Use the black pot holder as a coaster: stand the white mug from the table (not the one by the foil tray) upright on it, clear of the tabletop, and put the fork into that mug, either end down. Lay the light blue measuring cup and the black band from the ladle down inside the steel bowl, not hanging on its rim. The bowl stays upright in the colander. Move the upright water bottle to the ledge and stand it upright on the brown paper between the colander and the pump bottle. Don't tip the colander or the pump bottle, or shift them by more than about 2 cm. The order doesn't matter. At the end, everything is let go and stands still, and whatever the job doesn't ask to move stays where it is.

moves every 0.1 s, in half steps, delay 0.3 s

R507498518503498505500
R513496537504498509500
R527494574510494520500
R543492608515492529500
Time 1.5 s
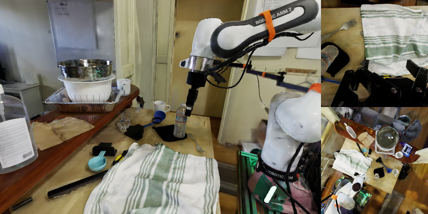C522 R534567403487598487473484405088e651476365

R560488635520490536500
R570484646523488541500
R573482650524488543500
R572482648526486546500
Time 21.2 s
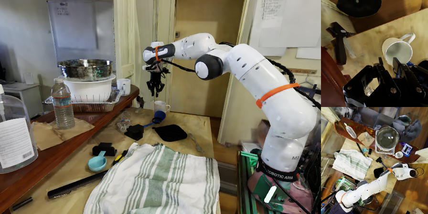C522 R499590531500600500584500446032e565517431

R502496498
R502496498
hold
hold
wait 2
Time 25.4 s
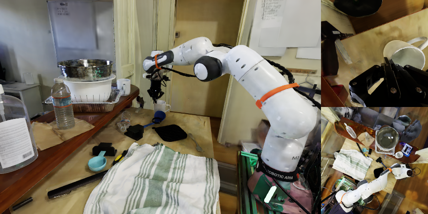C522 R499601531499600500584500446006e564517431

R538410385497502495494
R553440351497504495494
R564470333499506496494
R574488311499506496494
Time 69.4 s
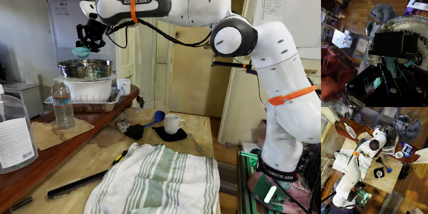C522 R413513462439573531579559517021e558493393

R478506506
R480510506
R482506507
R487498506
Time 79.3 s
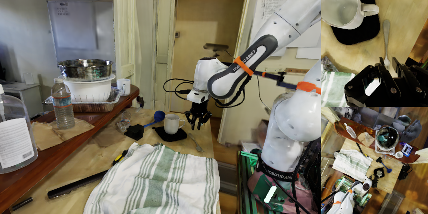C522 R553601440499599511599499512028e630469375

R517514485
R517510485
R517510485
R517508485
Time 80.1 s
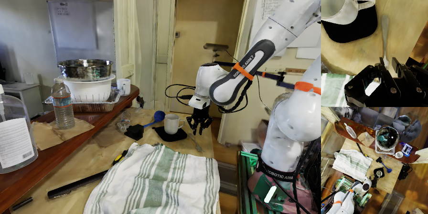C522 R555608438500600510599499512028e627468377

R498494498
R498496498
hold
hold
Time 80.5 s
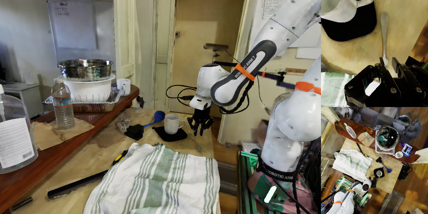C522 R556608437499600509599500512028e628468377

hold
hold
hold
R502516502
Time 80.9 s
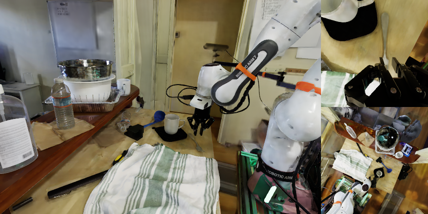C522 R556607437498600509599501512028e628468377

R503532507498498500500
R502548509498496500500
R500560512500494500500
R498560512
R496554511
R496546511
R494540511
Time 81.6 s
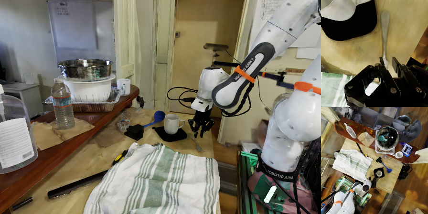C522 R557612437497600509599502514028e625468379

R494536511
R493534513
R493534513
R493534513
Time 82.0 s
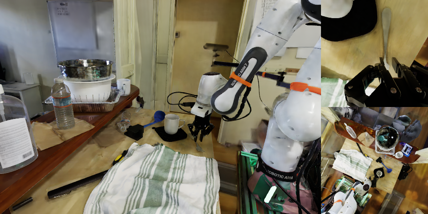C522 R557617437497600509599502515028e619468383

R492526513
R492520513
R492514513
R490510512
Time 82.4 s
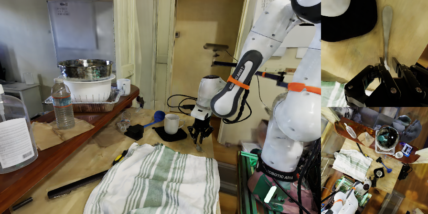C522 R557621438497600509599501516028e614468385

R490510510500502498472
R490508510500502498472
R492508509498502498475
R495508505498502498484
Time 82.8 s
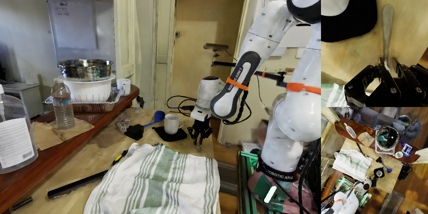C522 R557622438498600509599501516026e612468387

R497506504500500500493
R502506500500500500494
R505506497500500500494
R505506497
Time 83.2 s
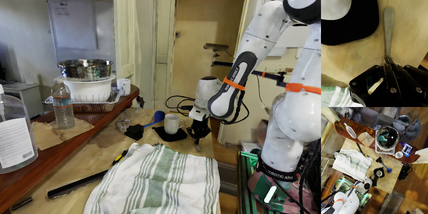C522 R556622439498600509599501515006e610468387

R505506497
R505506497
R505506497
R505506497
R505506497
R505506497
R505506497
R505506497
R505506497
R505506497
R505506497
R505484497
R505464497
R504420501
R503376505
R499342528482512511494
R497324548465526522494
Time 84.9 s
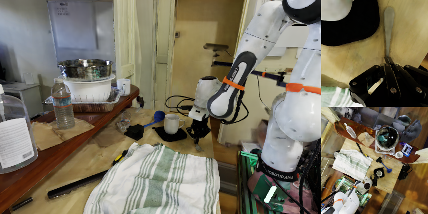C522 R556622440498600509599501515006e610468387

R485324558445538530494
R466330561435544532494
R433342540429544529494
R408352523427542523494
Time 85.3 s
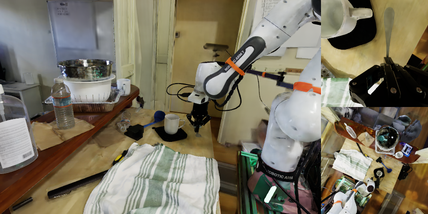C522 R555604445495600499600505506006e626468382

R384370509422538516494
R373386506421536509494
R368408510422532502494
R370426512426528494494
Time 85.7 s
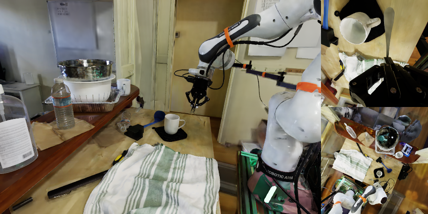C522 R549583451475593471596519480006e631470385

R383458515439520490494
R398484513449514488494
R437514512468508488494
R470528511480504488494
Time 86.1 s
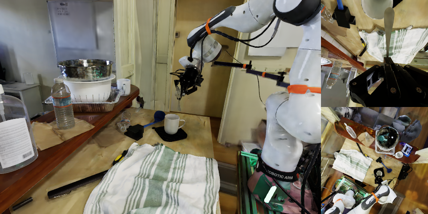C522 R529565450458571443588515455006e610469393

R495518507487502492494
R506498503491500494494
R508482500492500499494
R507476497492500500494
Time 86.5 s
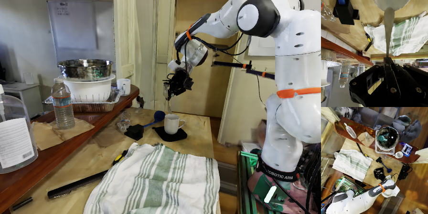C522 R515568451457561433585503448006e587475397

R507478495492500500494
R507480493492500500494
R505484495494500499494
R503488494
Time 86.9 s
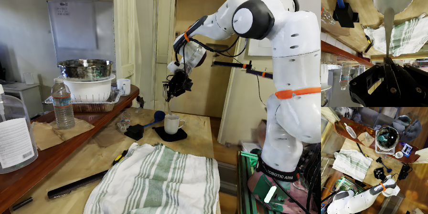C522 R515569452458561433585502448006e584477398

R501492494
R501494494
R501496496
R503496496
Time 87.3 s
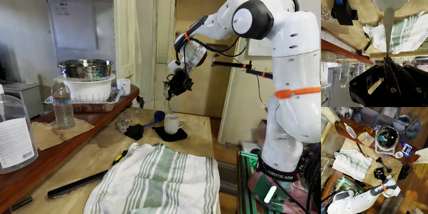C522 R516568452458559431586501448006e585477399

R504498499
R504500499
R504502499
R504502499
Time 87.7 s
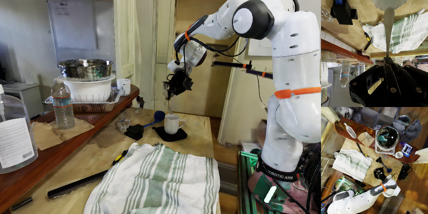C522 R516567452458559431585500448006e585477399

R504504499
R504504499
R502504498
hold
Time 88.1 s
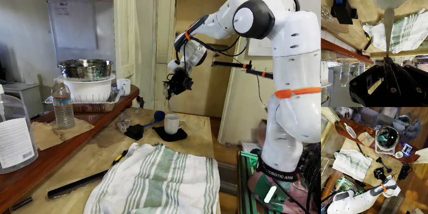C522 R516566452458559431585500448006e585477399

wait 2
R502520500
R503538505
R506562511
R507582518
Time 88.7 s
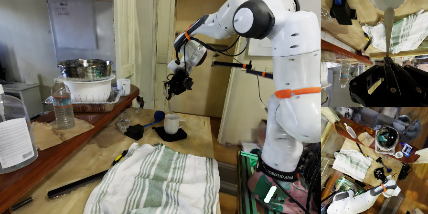C522 R516567451459559431586500448006e585476399

R506596523
R501604525
R497604528
R495602528
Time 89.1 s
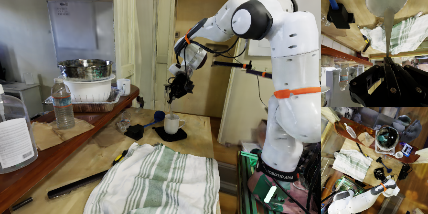C522 R518571451459559430585498448006e585477400

R493588527
R491572527503502505494
R489548524503502507494
R488530522503502507494
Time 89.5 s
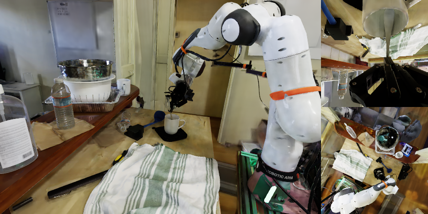C522 R520585452460559430586497449006e578482404

R486518520503500507494
R486514520503500505494
R486512520
R486514518
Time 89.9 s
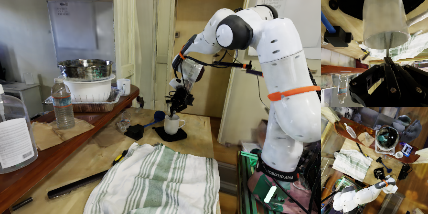C522 R521591453460559430585497448006e575485406

R489514516
R494512511
R497508507
hold
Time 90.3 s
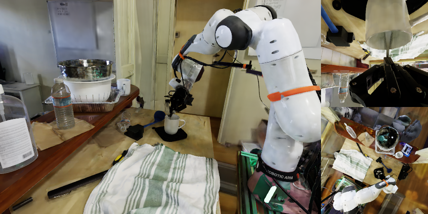C522 R519592454459559431585499448006e574485406

hold
R501494496
R501492496
R501494494
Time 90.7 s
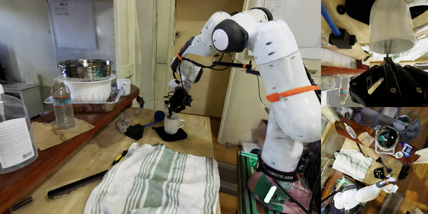C522 R519594456459560431585500448006e572487407

R503494496
R503494496
R503496496
R500496498
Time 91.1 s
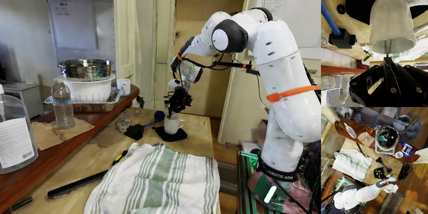C522 R519594456459559431586500448006e572487407

R500496498
R500496498
R500496498
R500496498
R500496498
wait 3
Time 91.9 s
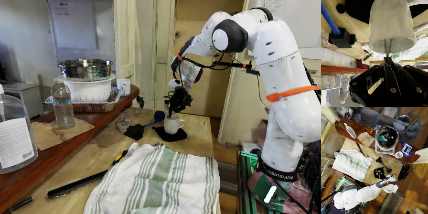C522 R519593456458559431586500448006e572487407

hold
R503502496
R503502496500502500520
R502502498500500500520
R502502498500500500520
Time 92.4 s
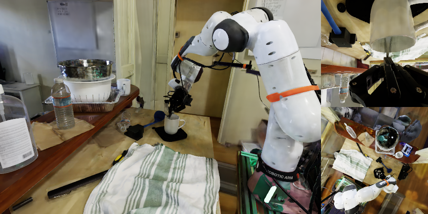C522 R518593456458559431586500448006e573487407

R500502500500500500511
hold
hold
hold
